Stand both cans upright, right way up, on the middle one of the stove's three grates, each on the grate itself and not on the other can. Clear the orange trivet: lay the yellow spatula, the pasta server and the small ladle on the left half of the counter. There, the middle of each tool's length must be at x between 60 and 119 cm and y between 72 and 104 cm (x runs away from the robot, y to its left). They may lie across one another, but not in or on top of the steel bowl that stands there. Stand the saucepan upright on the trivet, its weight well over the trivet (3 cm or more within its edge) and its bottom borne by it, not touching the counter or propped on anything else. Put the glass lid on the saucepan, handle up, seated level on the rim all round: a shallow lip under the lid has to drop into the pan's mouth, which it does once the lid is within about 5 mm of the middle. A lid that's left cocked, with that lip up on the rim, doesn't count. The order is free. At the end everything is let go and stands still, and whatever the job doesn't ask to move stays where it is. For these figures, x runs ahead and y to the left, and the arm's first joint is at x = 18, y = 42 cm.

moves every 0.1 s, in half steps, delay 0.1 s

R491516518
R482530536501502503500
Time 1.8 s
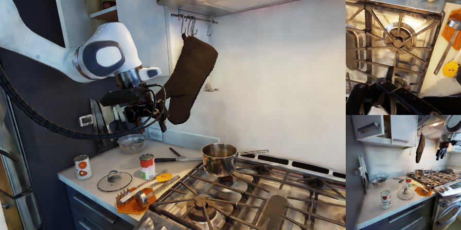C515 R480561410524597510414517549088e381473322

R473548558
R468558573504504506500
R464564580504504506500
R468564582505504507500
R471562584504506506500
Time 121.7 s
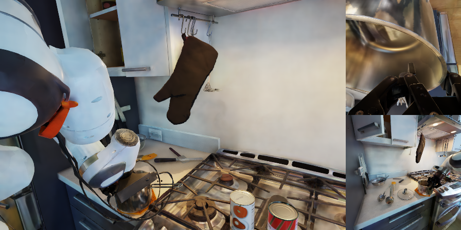C515 R433623427466581549428511432035e446496312

R509494504
R508494502
R508496502
R509496500
R509496500
R515476492
R520456483
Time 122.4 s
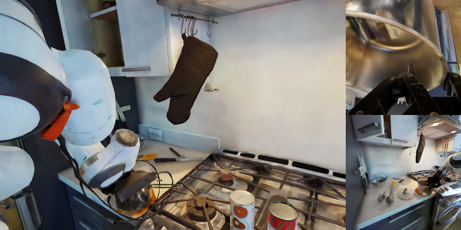C515 R433622428466580550427511432035e446496310

R519424489498498495500
R513406491495492493500
R494428517489484490500
R479458541487480487500
R470484561483478485500
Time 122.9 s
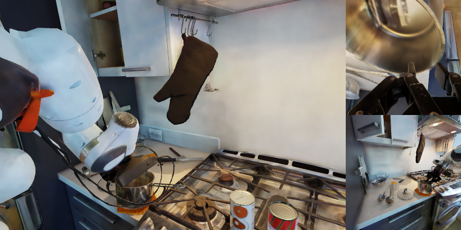C515 R435608433469581550431516430035e440493308

R462504568478474482500
R461516570473472478500
R468522564471472477500
R476530562470470474500e466458644
R480534562470468471500e456464646
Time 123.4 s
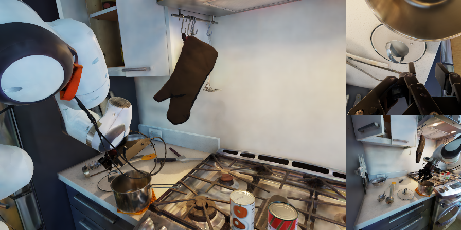C515 R425606449469587540445518418035e441489326

R492530538474476476500
R496532534473474473500
R499538529472470470500
R499544533470466467500
R494542539471462465500
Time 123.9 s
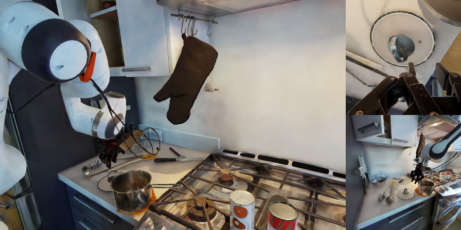C515 R420612461476594525464516408035e437487348

R493536541471462465500
R496530538473466469500
R504522524477476475500
R508520515479480479500
R510522507479484483500
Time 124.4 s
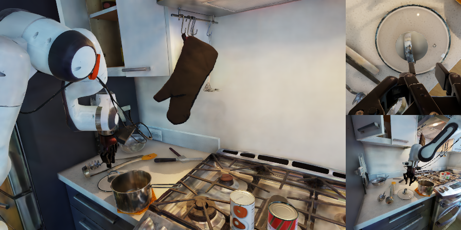C515 R416616472489599513486511402035e432489364

R508522502480486486500
R504522500482488491500
R503520495484490492500
R504520493483492494500
R504518491483492494500
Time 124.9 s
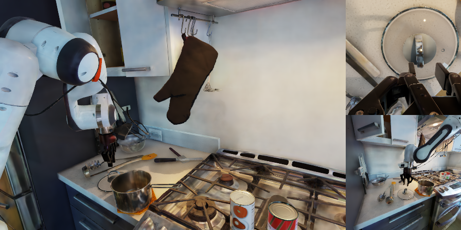C515 R416619476496600508496507400035e431492371

R504518493484492492500
R504516491486494493500
R505514485487496496500
R508510479487500498500
R512508477487500498500
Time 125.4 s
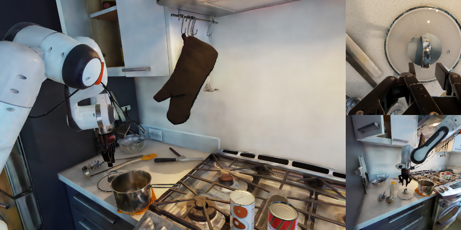C515 R414620479499600505501505400035e431494375

R513508475489502499500
R511508474489502499500
R507508477491500500500
R504504484493500501500
R503502490
